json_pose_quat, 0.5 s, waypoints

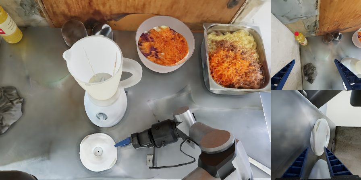R 230 -192 35, -21 85 -48, -12 47 88, 41. L 537 219 506, 57 -8 -82, -14 -99 0, 101. Camera 156 -211 873, 35 -5 -94, -1 -100 5
{"right": {"position": [0.230, -0.192, 0.035], "rotation": [0.061, 0.104, -0.854, -0.506], "gripper": 0.041}, "left": {"position": [0.537, 0.219, 0.506], "rotation": [0.021, 0.951, -0.066, 0.301], "gripper": 0.101}}

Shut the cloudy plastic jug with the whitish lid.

{"right": {"position": [0.221, -0.189, 0.032], "rotation": [0.037, 0.063, -0.860, -0.504], "gripper": 0.035}}
